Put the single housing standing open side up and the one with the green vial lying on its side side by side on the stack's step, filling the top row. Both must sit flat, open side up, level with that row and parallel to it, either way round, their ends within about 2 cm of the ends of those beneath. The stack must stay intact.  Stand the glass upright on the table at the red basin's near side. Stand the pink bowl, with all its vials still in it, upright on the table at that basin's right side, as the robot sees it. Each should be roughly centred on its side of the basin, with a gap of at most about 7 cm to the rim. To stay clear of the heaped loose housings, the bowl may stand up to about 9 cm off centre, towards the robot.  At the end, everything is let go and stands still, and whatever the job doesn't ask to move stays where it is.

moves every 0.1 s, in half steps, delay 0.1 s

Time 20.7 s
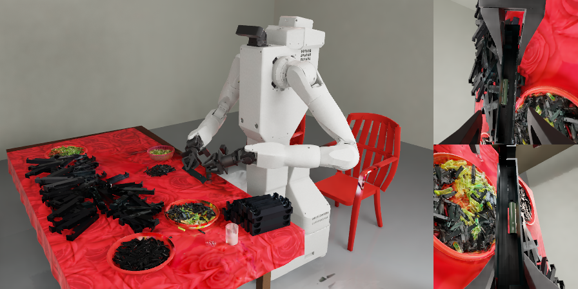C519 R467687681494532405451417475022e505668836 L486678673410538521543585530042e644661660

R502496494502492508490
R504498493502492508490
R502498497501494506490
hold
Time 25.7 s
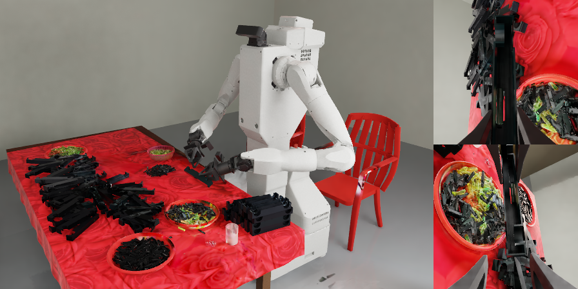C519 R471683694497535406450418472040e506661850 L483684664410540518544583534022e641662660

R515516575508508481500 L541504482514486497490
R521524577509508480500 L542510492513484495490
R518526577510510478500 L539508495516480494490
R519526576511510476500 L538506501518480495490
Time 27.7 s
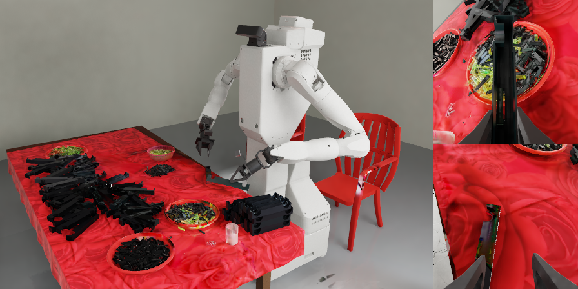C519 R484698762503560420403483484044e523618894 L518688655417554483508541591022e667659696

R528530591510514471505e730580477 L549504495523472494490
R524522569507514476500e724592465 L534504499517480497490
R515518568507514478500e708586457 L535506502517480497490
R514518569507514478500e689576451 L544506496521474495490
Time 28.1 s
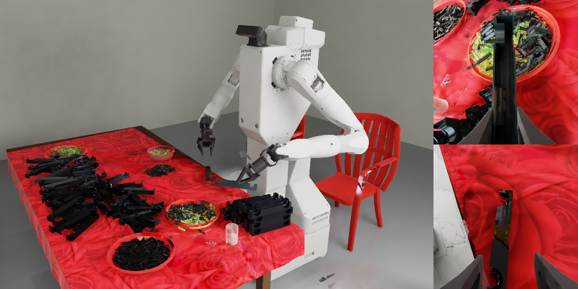C519 R486700769506562422401491485048e539621893 L526689654423559478495529596022e669658707

R514516558507512483500e664570449 L553502490523468494490
R513514545504510486500e639562447 L553506497526470493490
R510510531502508489500e614556449 L532504502517482497490
R505506518502508494500e590550452 L527502499513484499490
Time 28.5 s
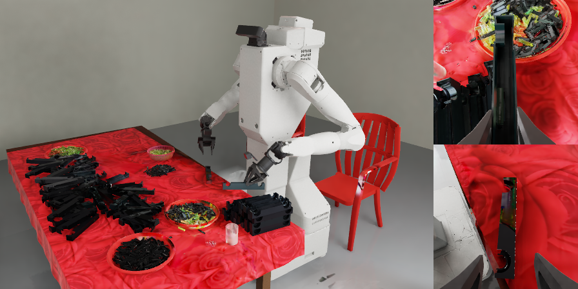C519 R488702776508564424401498488048e556629888 L535690652430566473477515596022e668658718

R498502506499506497500e564542459 L531502494514482497490
L535502495515480496490
L519502503511490498490
R496500502e528526473 L516500501508492498490
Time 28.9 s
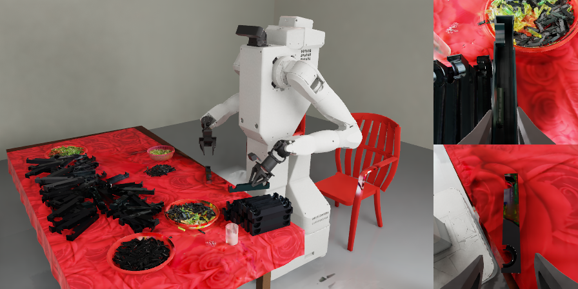C519 R489702776507563423400500491048e567636882 L540690650434570471467508594022e667658726

R496500502e539534464 L516500498507490497490e485504533
R494498498 L518500498507490497490e482504538
R504502498 L514502500508490498490
R505502503e531526465 L512500501507492500490
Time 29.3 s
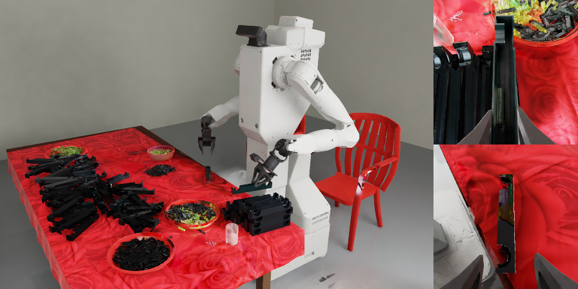C519 R488702776506563423400499492048e571640877 L543691650437572471461504592022e664659730

Re540536455 L511498498506492499490
R495498497 L513498499506492499490
R501500496 L509500501504496501490
Re511512483 L504500501
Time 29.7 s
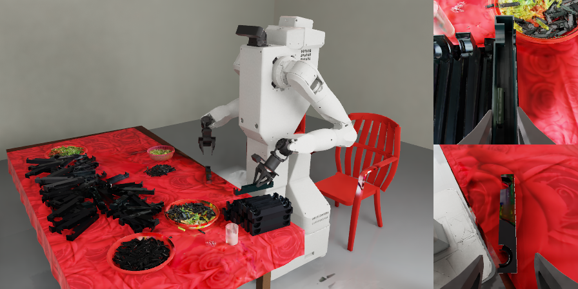C519 R488702776506563423400499492048e575643874 L545690650439573470458501591022e663659733

Re514514483
hold
hold
hold
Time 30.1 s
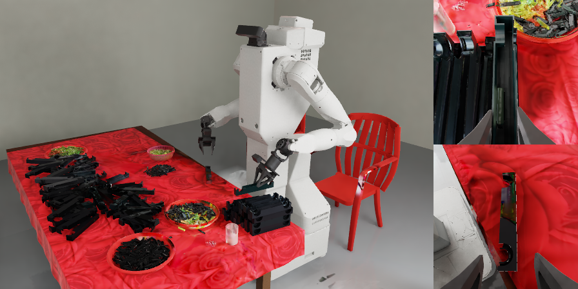C519 R488702776507564423400499491048e575643873 L545691650439574471457501590022e663659734

hold
hold
hold
hold
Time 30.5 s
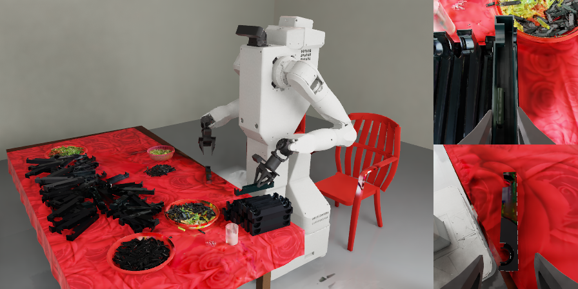C519 R488702777507564424400499491048e575644872 L546691650439574471457501590022e663659734

hold
R500510493 L497502493
R500520486 L496506488
R501540469e512538457 L494512477
R502552458500502500500e514548444 L491518470500504500490
R501540462 L493514474
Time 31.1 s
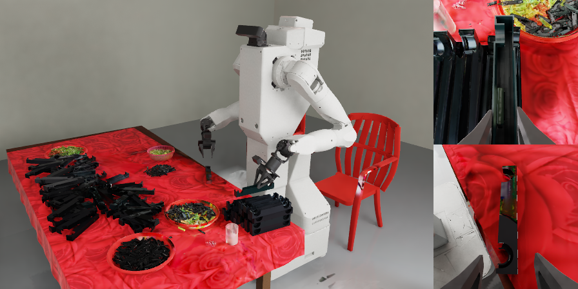C519 R488710773507565425400500491048e575648868 L545693647439574471458500591022e662660732

R501534469 L495514479
R497536483 L496516485
R496536481499502502500e505524467 L493514488
R499528480e511522466 L495514489
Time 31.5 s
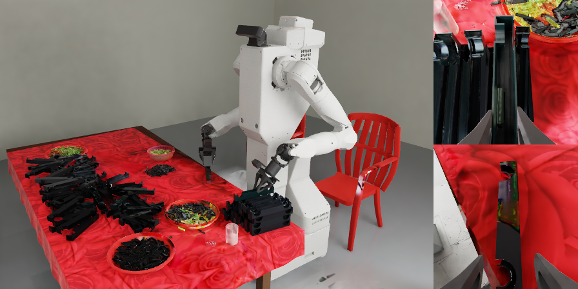C519 R488717768506565424400499491048e577654861 L545696644439574471459501591022e662661728

R501516484 L496508492
R502514489 L496508495
R503516492 L498508496
R501516496 L499510497
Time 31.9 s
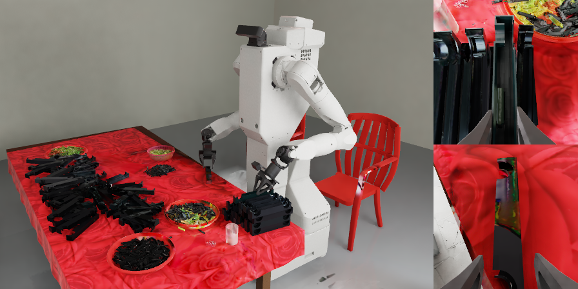C519 R488720766505564424400500493048e578656857 L545697643439574471459501591022e661662728

R500514493e506512480 L498510499
R501512496e510512478 L498510499
R502512494 L499510497
R502512497 L499508497
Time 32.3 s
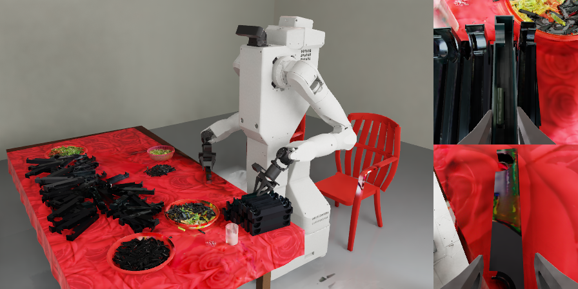C519 R488723765505564423400499493048e578658855 L545699642439574471459501591022e661662728

R501508498500500500460 L498506499
R499502497500500500460 Le491504506
R499498497500500500466 Le491504506
R499498497500500500471
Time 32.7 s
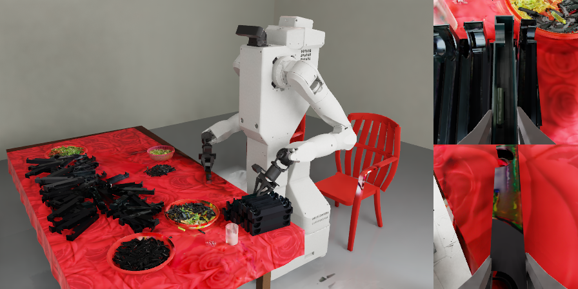C519 R488724766505564424400500493029e578658854 L545699642439574472459501591022e661662728

R501500498500500500471
R501500498500500500471
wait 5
R500488500 L500500500500502500514
R500478500 L500500500500502500506
R498458489498502499490 L500500500500500500505
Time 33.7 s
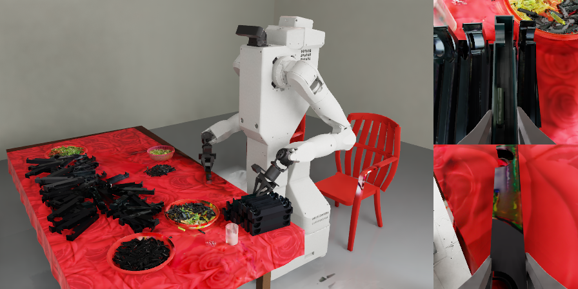C519 R488723765505564424400500493029e579658854 L544699642438573472459500591029e660662728

R498444482495504497490
R494442462490510493490e517512468 L500498500
R491448448490514491490e518522452 L500496500
R492460447490514491490 L500494500
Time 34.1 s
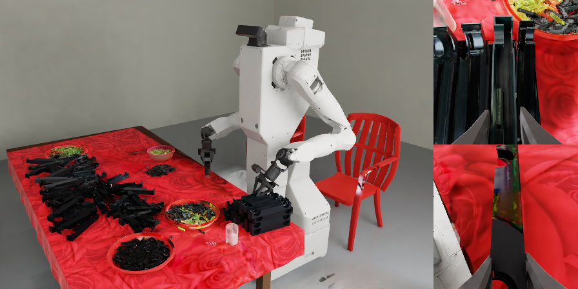C519 R487713760503562422400504499029e580659851 L544699642438573472459500591028e660662728

R492466440487512491490 L500490500
R489472434486514488490 L500488500
R488474429485518487490 L500484500
R484472424483520489490 L497476501
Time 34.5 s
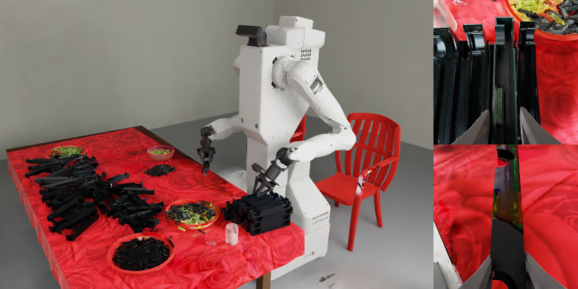C519 R485708748500555417401512508029e582664841 L544698642438574472459501591028e660662728

R489472423483518486490 L497468501
R490474426485516487490 L494462501
R484472427485518487490 L479462505504500505500e478514504
R487472426485518487490 L466462511508500510500e466520508
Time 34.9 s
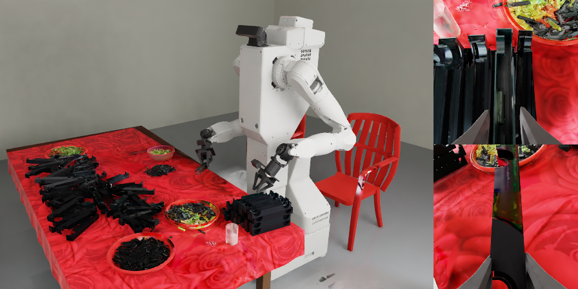C519 R483703734494547412404522518029e584668828 L543692643438574473460499592028e659664728

R488472425485518487490e501512452 L461460512508498513500
R487474426485518487490e497512462 L450466517512496515500
R489476430485516487490 L437474522515496517500
R483478436486518488490 L427476526517496518500
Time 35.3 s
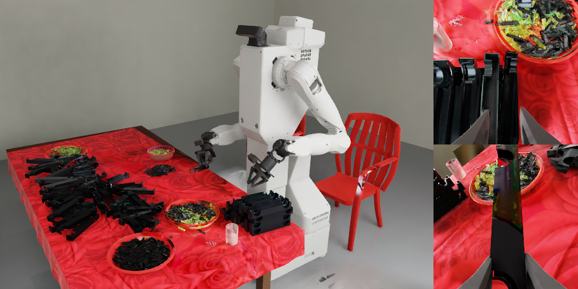C519 R481698720487539409409532527029e586671817 L534686646431569477458489590028e653667727

R488474429483518486490e499508456 L428478524517496518500e497512447
R494470423483516486490e491508470 L432484522516498516500e479518464
R489478434489514488490 L433488517513496516500
R484490467494512494490 L452488514508496513500
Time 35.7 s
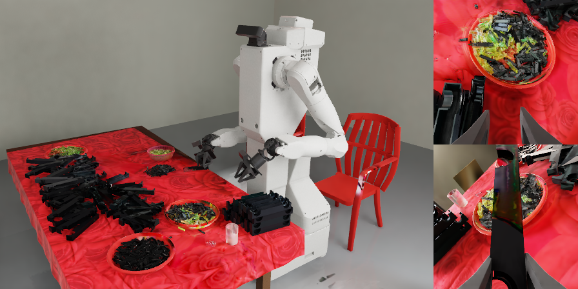C519 R479694706479532408416543534029e586672809 L521683650425563482458475587028e647671724

R491482453488512492490e490506483 L451490520513498513500
R494478441486514488490e487508484 L441488520515496517500e452518511
R495486461492506494490e480510501 L456494511509496511500e468512505
R488494492e477508516 L479492510504500505500e484506502
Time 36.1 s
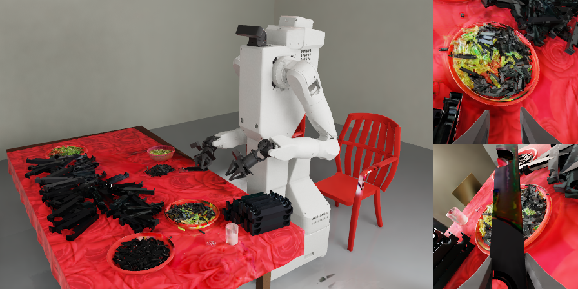C519 R478691696474527407423551537029e585673805 L510681655419557486459463583028e639674727

R492490476494506494490 L473492508507498507500
R495492475494506494490 L474496507507498507500
R497490479495504497490e477508516 L479494505506498506505e486504503
R497486472493504496490e471510522 L465492513508498510505
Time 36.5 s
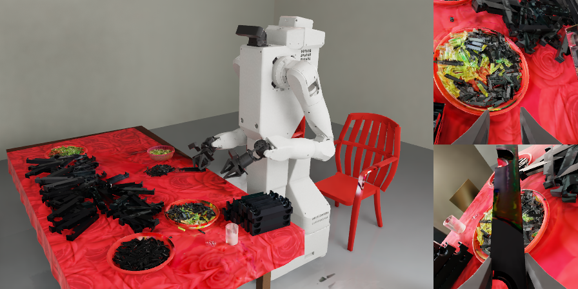C519 R478690692471525408426556538029e582674805 L506680656417554487460458582029e634675728

R493496488e465512534 L473496508506498506500e477506509
R483492482497508498490 L457492514509498511500
R495492482497506498490e482506509 L469492513509498508500e469506518
R501492484e475506522 L484494506504498505500e481502511
